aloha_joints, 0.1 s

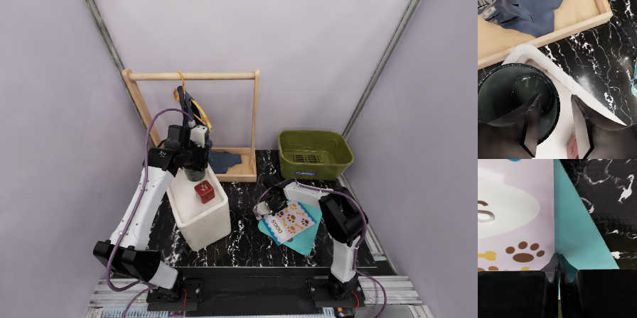R joints 31 113 72 -41 2 -87, 350 -140 17, 16 6 -99, 87 47 17, 0. L joints -13 88 104 -58 7 5, 374 203 329, 71 -28 -65, -36 -93 0, 34. Camera -115 55 869, 69 0 -73, -1 -100 -1
[-0.227, 1.529, 1.817, -1.004, 0.115, 0.084, 0.40, 0.541, 1.967, 1.262, -0.710, 0.035, -1.527, 0.00]

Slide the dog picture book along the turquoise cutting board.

[-0.233, 1.529, 1.746, -0.923, 0.107, 0.073, 0.39, 0.548, 1.864, 1.116, -0.718, 0.017, -1.498, 0.00]
